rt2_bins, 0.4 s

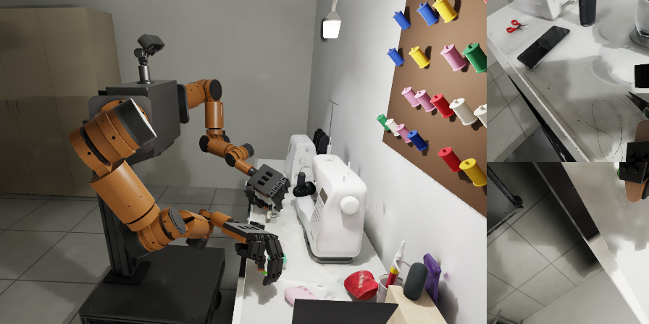R 439 -439 47, 7 -30 -95, -21 93 -31, 71, tips -96 -70 152, -117 -142 154, -94 -162 152, -38 -90 42, -19 -109 34. L 467 14 44, 12 32 -94, 99 -10 9, 10, tips -102 81 142, -95 111 139, -51 99 132, -37 91 43, -19 109 34. Camera 456 -1215 715, -10 93 -34, 99 10 0

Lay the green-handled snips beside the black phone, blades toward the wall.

0 128 128 128 128 128 128 136 128 128 128 128 128 128 128 128 128 128 128 128 128 128 128 134 141 130 140 128 113 241 128 128 128 128 128 128 128 128 128 128 128 128 128 128 128
